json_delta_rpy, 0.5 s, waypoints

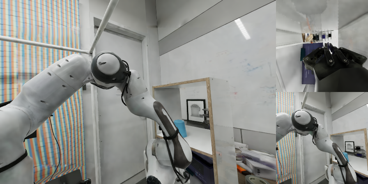R 720 -70 -104, 95 29 -9, 11 -8 99, 16. Camera 153 -453 247, 56 83 4, 83 -56 -7

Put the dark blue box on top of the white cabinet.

{"arm": {"position": {"x": 2.7, "y": -16.7, "z": 5.5}, "rotation": {"roll": -3.8, "pitch": -0.4, "yaw": -11.1}}}
